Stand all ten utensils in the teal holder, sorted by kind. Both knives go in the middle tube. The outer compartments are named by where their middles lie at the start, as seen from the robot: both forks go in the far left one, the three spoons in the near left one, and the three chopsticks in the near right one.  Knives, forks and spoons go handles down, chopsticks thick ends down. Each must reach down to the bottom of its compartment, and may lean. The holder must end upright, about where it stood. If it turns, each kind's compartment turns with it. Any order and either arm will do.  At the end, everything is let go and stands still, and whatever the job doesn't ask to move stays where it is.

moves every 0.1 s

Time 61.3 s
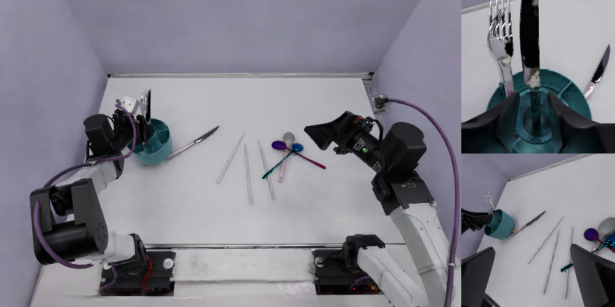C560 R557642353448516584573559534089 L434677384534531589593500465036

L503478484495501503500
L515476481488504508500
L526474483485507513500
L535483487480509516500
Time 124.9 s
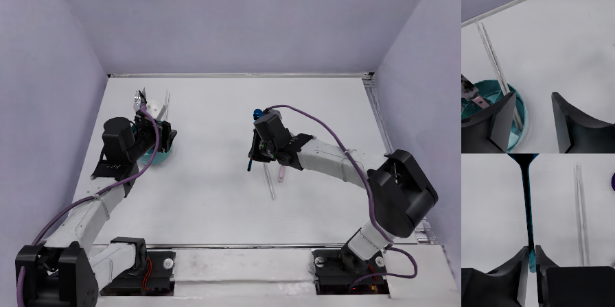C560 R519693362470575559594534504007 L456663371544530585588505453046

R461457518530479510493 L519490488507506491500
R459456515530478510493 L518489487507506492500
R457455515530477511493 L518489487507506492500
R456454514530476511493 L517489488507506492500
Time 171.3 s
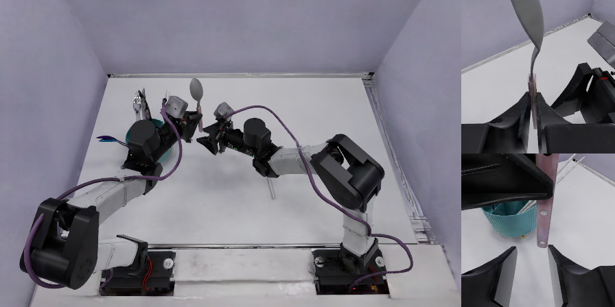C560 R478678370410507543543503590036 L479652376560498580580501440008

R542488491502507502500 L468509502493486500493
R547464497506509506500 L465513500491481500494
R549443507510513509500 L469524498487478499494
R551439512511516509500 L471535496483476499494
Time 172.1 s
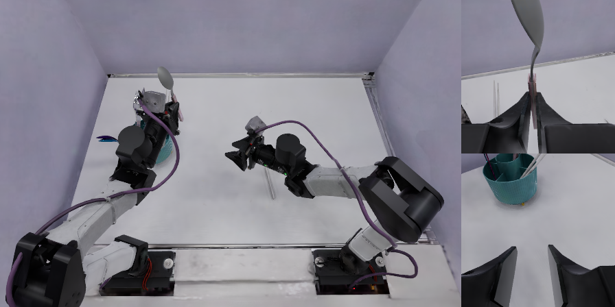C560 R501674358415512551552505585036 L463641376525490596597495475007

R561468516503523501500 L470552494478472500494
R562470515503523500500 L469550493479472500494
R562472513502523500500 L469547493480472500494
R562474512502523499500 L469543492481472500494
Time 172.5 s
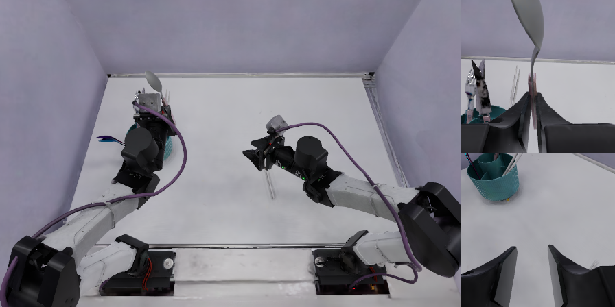C560 R515669356422514561562505578036 L456644375501496600599489499007

R563476511501523499500 L470539492482472501494
R563478510501523498500 L470534492483473501494
R564480509500523498500 L471529492484473501494
R564482507500523497500 L471530492484473501494
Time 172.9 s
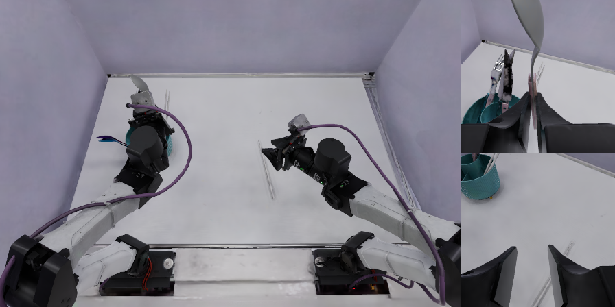C560 R529664355431516571572504569036 L448644373477500597596484523007

R564484506499523497500 L473532491483473501494
R564485504499523497500 L473535491482473502494
R564487503498522496500 L473534489482473502494
R564487502498522496500 L472533488482473503494
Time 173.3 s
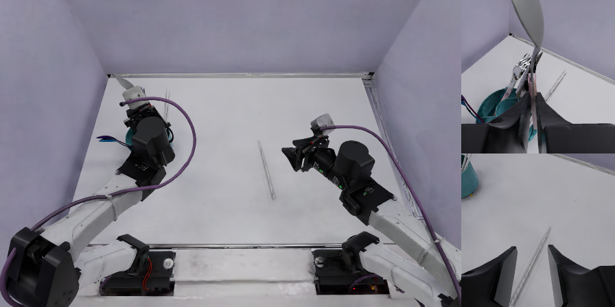C560 R542661353441519578580504559036 L442644373457505590588480543007

R564485501499522496500 L472532487482473503494
R562481500500521496500 L472532486482473503494
R546478503502516497500 L479532487482480505494
R542474503504515497500 L478532485482481505494
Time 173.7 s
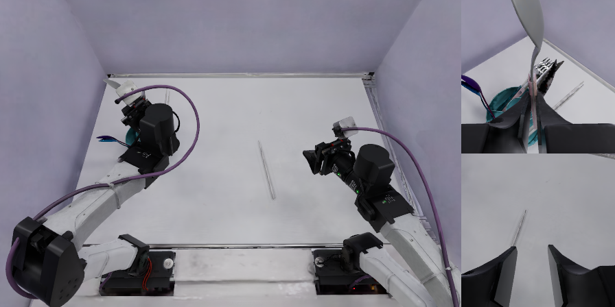C560 R559662350457527586590505544036 L437643372438511578574477563007

R538470503506512497500 L478532484482482506494
R540470503506512497500 L477530485482482506494
R534469504508511497500 L481529485483486507494
R528468504508509497500 L481530484483488507494
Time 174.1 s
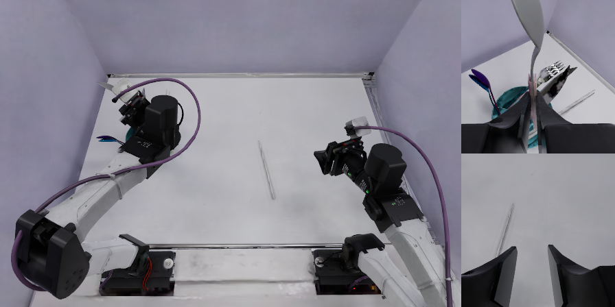C560 R566662349463531588593506537036 L433644371430515570566476571007

R524467503509508497500 L483529484483489508494
R526467505510508497500 L483526485483489508494
R527468505510509496500 L484524486484489508494
R525467505510508496500 L484524485483490508494
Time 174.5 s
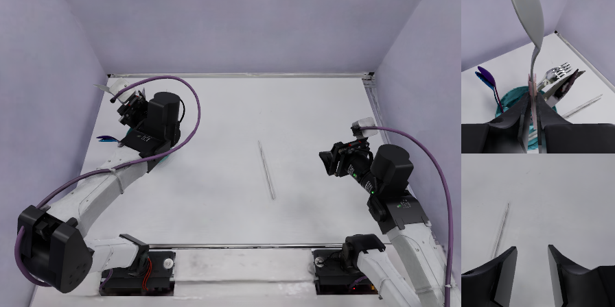C560 R569661348466533588594507534036 L431645371426517565560476576007

R523467505510507496500 L484524484483490508494
R523466505511507496500 L484523483483491509494
R523467505511507496500 L485523483483491509494
R520467505511507496500 L486523483484492510494
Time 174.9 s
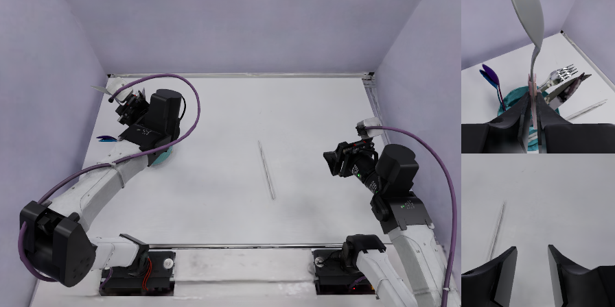C560 R572661347468534589595507532036 L430646371423520561556476579007

R517467506511506496500 L487521484484494510494
R515468506511506496500 L488521484485495510494
R515468507512506496500 L488519484485495510494
R516468507512506496500 L489520484485495510494
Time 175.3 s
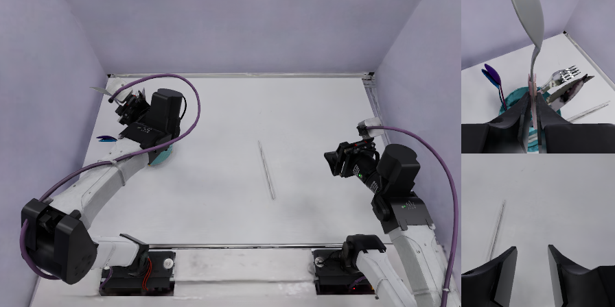C560 R572661347468534588595507532036 L429646371422520560555476580007

R516468507512506496500 L490519485485496510494
R514471507511505496500 L492516486486497508494
R509480506508504497500 L493511488489499506494
R505490504505502498500 L495508490491499505493
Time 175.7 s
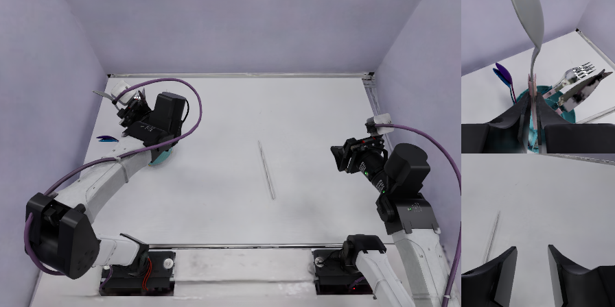C560 R575653348471527592596502529036 L428650368419520555553486583007

R503496503502502499500 L496505493493500503494
R502498502 L498504494495500503494
R502499501 L499503497497501501494
hold
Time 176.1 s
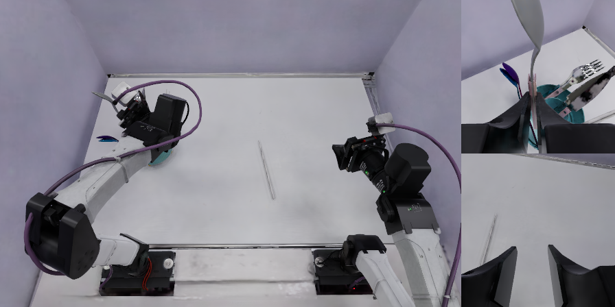C560 R576653349473526593596500528036 L427650367418520554553491584007

hold
hold
hold
hold
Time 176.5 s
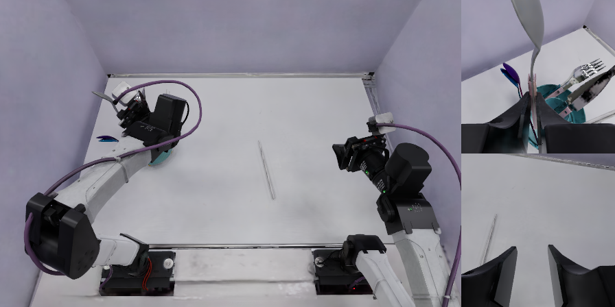C560 R576652349473525593596500528036 L427651367418520554553492584007

hold
hold
hold
hold
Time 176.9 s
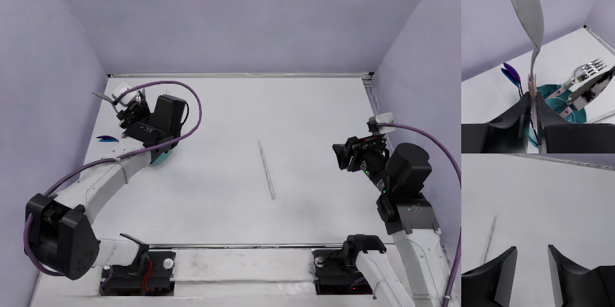C560 R576652349473525593596500528036 L427651367418520554553492584007

hold
hold
L501502500
hold
L501513497506499499494
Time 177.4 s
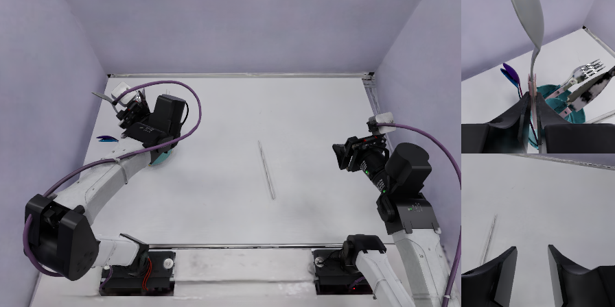C560 R576652349473525593596500528036 L427650367418520554553491584007

L500525494513499498493
L500534492519498497494
L501531494523497496494
L504521501524496496493
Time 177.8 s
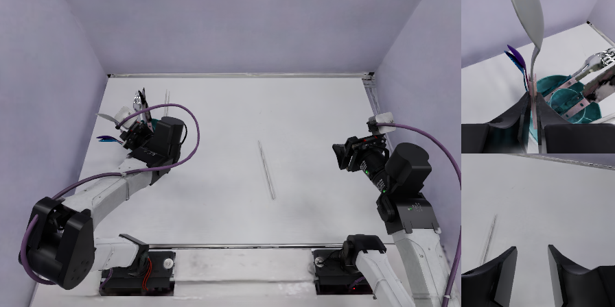C560 R576652349473526593596500528036 L425665362418517555553483583007

L506519504523497497494
L505509506517497498494
L506512506511497499494
L506509508508498499494
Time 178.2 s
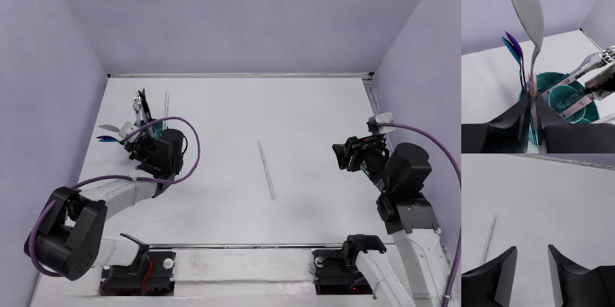C560 R576652349473526593596500528036 L425671363418511556551470581007

L506514506506498499493
L504514503503499500493
L504513502
L504510501
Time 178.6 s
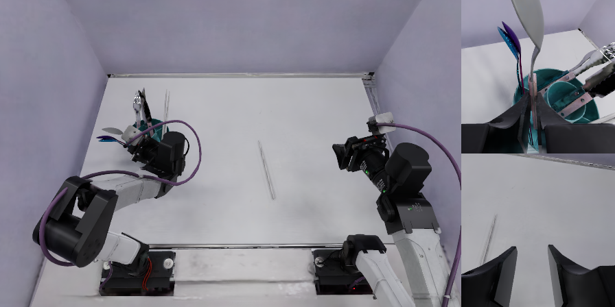C560 R576652349473526593596500528036 L426675364418510556550468580007

L504512501
L504513501
L504512501
L504508501
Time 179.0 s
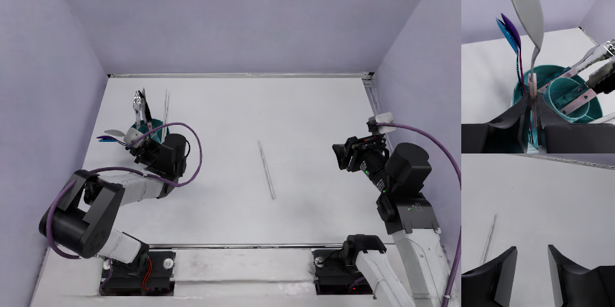C560 R576652349473526593596500528036 L426678364418510556550467580007

L504509500
L504509500
L504509500
L504507500
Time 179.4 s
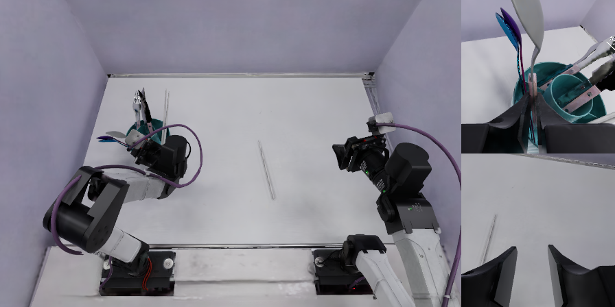C560 R576653349473526593596500528036 L426680364417510555550468580007

L504504500
L504503500
L504503500
L503503500
